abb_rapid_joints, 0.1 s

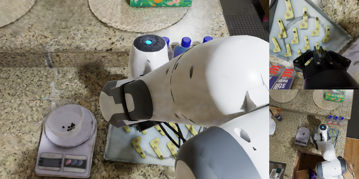R joints 5 9 -8 -137 4 146 -9, 500 -26 25, 0 0 -100, -6 100 0, 21. Camera 90 180 812, 55 -24 -80, -37 -93 2
MoveAbsJ [5.4,8.8,-8.4,-137.1,3.6,145.8,-8.9], vmax, fine, tool0;
g_MoveTo 21.1;

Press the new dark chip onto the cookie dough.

MoveAbsJ [5.2,8.0,-8.3,-137.5,3.9,145.4,-9.5], vmax, fine, tool0;
g_MoveTo 20.9;
